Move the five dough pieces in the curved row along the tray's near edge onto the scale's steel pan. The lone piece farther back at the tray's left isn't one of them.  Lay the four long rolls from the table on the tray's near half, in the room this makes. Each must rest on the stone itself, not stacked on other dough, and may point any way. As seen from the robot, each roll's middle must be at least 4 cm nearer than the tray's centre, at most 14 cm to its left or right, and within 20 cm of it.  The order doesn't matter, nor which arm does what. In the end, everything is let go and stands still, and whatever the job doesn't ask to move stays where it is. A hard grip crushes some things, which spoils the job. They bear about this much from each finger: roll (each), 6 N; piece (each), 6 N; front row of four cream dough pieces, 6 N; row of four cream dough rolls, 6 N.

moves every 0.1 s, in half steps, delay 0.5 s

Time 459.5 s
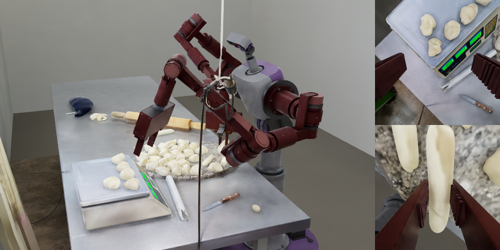C520 R538691708501600499408501539022e492571773 L459641581466593515541500591080e551632572

R502516501
R502510501
R500504500499500502512
R500502500500500500512e492510497
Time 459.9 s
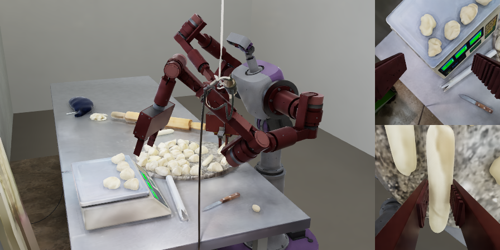C520 R538695708501600499408501539022e491572771 L459641581466593515541500591080e551632572

Re489514500
hold
hold
hold
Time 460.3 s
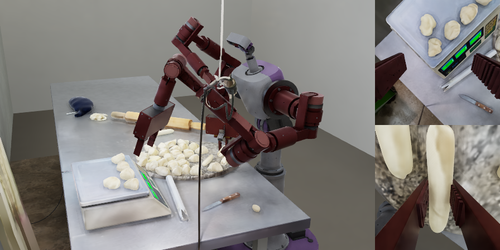C520 R538698707501600499408501539026e489576770 L459641581466593515541500591080e551632572

R500494500
R500486500
R500480500
R500478500e486508508
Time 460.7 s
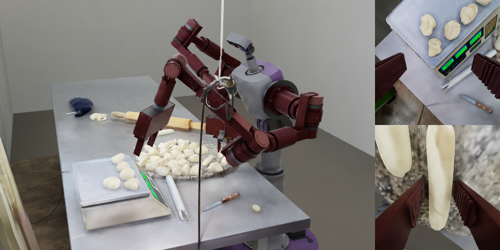C520 R538699708501600499408501539033e488577770 L459641581466593515541500591080e551632572

R500478500e485512507
R500480500
R500480500
R500478500
R500478500500500500540
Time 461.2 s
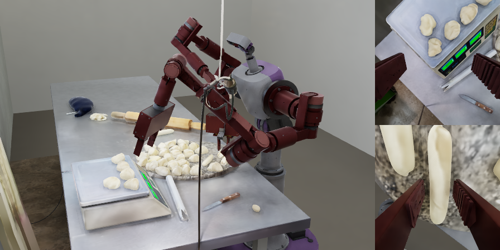C520 R538695708501600499408501539033e488576771 L459641581466593515541500591080e551632572

R500476500500500500540e491506507
R500486500500500500524e490510503
R500498500500500500506
hold
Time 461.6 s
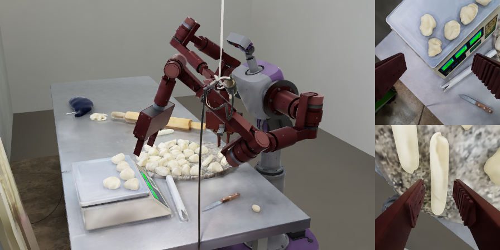C520 R538691708501600499408501539033e486577773 L459641581466593515541500591080e551632572

hold
hold
R482500504499502502500e497496509
R434500518500508504500e488484538
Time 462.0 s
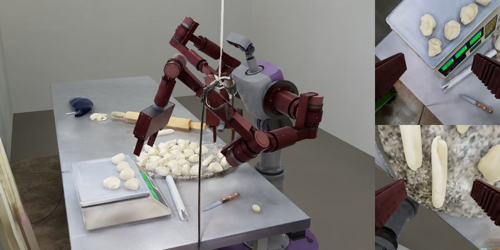C520 R538687708501600499408501539079e485577774 L459641581466593515541500591080e551632572

R376496542503518510500e479472575
R331492572502528511500e475462614
R306488603503532510500e478460645
R301486633502538507500e487462668
R320488657499540502500e500472679
